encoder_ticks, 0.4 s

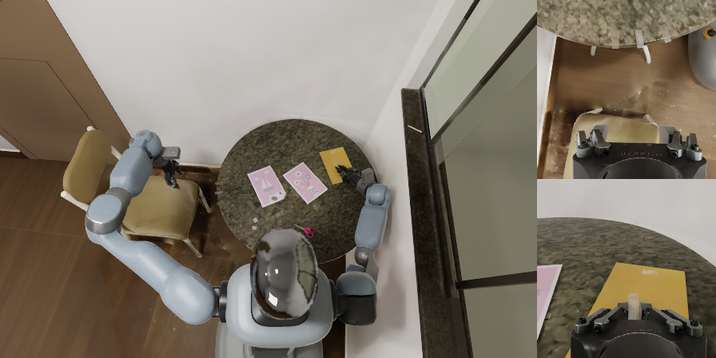R joints -40 73 47 68 -14 -21 -54, 665 -335 10, 76 39 -52, 46 -89 -1, 15. L joints -40 -37 90 -63 -27 3 72, 549 401 94, 0 -17 -99, -100 1 0, 69. Camera -109 46 1370, 46 -3 -89, -2 -100 2
1597,2875,2581,2824,1885,1804,1438,15,1590,1627,3070,1332,1745,2080,2867,69

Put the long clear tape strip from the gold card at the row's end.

1643,2888,2527,2836,1868,1771,1412,0,1590,1627,3070,1332,1745,2080,2867,70
